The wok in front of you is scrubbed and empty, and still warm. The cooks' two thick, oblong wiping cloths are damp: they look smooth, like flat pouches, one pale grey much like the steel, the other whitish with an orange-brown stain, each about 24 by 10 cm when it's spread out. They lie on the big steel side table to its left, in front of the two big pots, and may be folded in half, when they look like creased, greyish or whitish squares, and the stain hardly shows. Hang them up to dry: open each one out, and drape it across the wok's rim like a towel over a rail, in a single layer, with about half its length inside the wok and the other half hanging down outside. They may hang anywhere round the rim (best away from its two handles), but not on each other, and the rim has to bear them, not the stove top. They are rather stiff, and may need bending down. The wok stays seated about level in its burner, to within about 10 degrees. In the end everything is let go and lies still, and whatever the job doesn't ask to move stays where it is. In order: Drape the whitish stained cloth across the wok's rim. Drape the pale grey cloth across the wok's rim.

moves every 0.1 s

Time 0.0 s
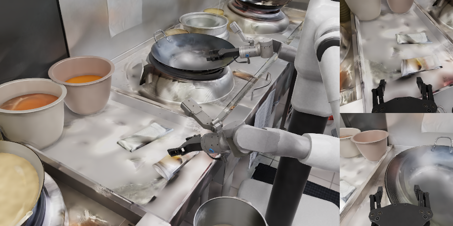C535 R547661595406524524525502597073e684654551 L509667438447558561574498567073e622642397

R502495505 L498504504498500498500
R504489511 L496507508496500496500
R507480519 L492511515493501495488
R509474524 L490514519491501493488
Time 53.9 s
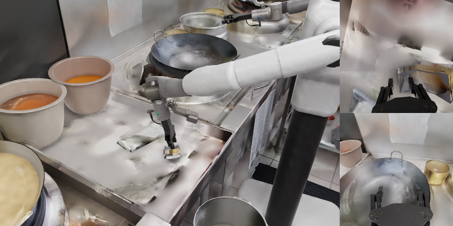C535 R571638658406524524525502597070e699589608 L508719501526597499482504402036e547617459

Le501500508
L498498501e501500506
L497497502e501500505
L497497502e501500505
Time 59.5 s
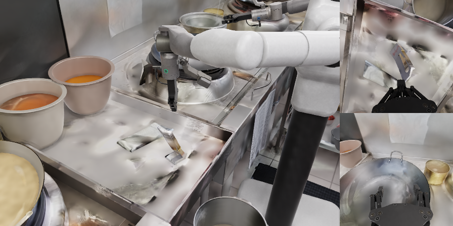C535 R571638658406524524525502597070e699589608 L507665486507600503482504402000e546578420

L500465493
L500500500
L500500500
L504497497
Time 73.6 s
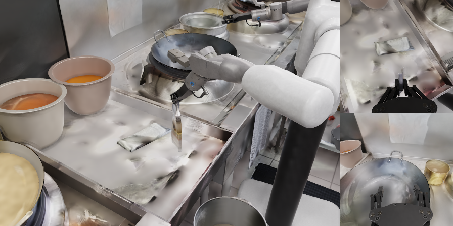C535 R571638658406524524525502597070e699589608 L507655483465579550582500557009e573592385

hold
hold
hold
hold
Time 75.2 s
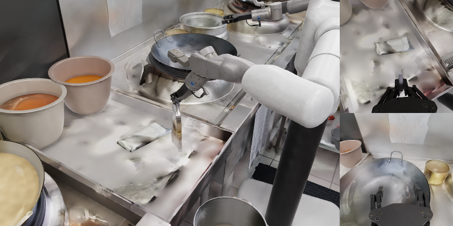C535 R571638658406524524525502597070e699589608 L508655483465579550582500557009e573592385

hold
hold
hold
hold
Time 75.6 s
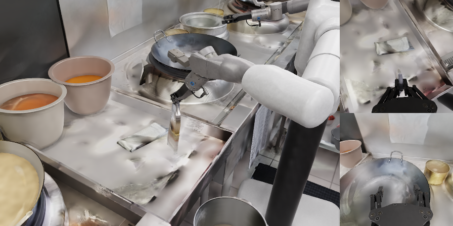C535 R571638658406524524525502597070e699589608 L508655483465579550582500557009e573592385

hold
hold
hold
hold
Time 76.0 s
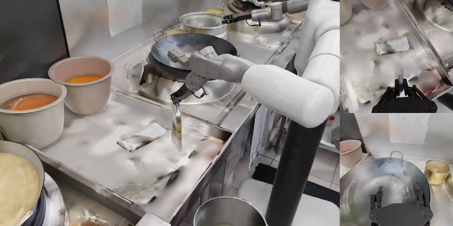C535 R571638658406524524525502597070e699589608 L508655483465579550582500557009e573592385

hold
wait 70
L497500498501500501492
L494501495
L488504488501499500492
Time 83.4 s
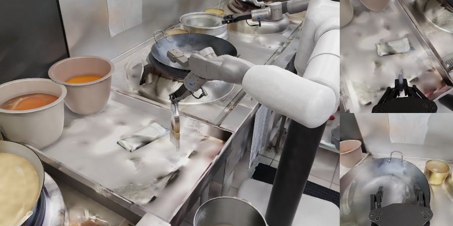C535 R571638658406524524525502597070e699589608 L506654482464578552583500556009e574592384

L484505484502499501492
L480506481502499502492
L480507481502499501492
L480507480502499501492
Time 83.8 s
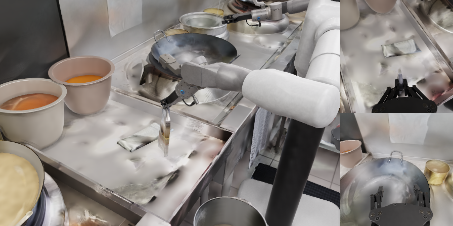C535 R571638658406524524525502597070e699589608 L498656476462575555582500557009e576591383

L480507480502499501492
L483507481502499501492
L485507482502500502492
L495510486503500502492
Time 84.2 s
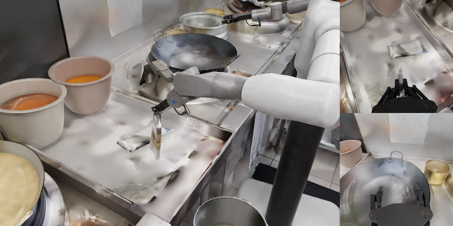C535 R571638658406524524525502597070e699589608 L491657470460571558582501557009e577591382

L503512490503500502492
L511514494503501501492
L515514496503501501492
L518513498502502501492
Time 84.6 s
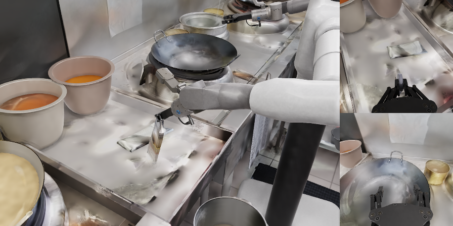C535 R571638658406524524525502597070e699589608 L495661468458567562583500555009e581589380

L518512501502504501492
L519509506501505500492
L521508508500505500492
L521506511500506500492
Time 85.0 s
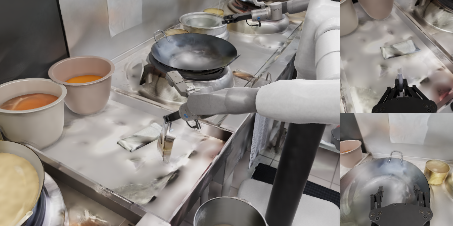C535 R571638658406524524525502597070e699589608 L502664470462565566587501550009e583588379

L521507511500506499492
L520507512499506499492
L519507511498506499492
L512505507499504499492
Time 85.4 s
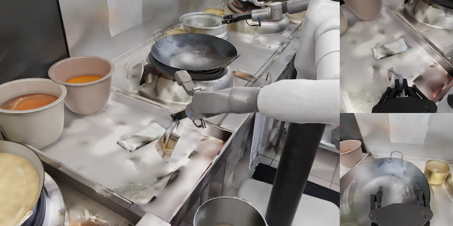C535 R571638658406524524525502597070e699589608 L509666474467566568590501543009e583588379

L511505507499504498492
L512506508499504499492
L512505509499504499492
L510505507499503499492
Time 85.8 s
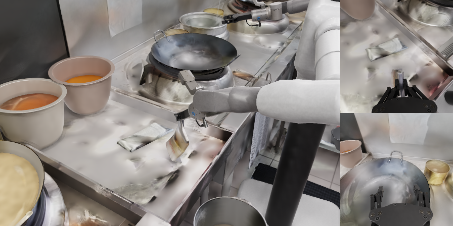C535 R571638658406524524525502597070e699589608 L513667477471567568592501538009e583588379

L508505506
L507505504499502499492
L507504504
L506503504500502500492
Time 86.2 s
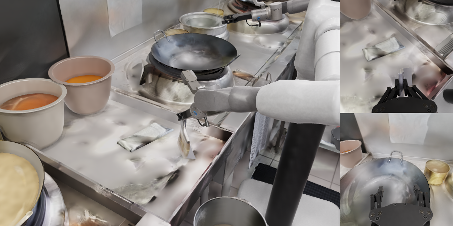C535 R571638658406524524525502597070e699589608 L515668478473568568593500536009e582589380

L504502503
L505503502
L506503503499502499492
L505503503
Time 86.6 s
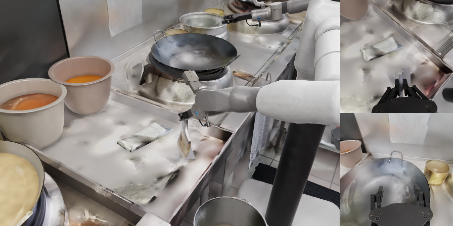C535 R571638658406524524525502597070e699589608 L517669479475568569594500534009e582589380

L502502502
hold
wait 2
L499497502500499499492
L497494502500497499492
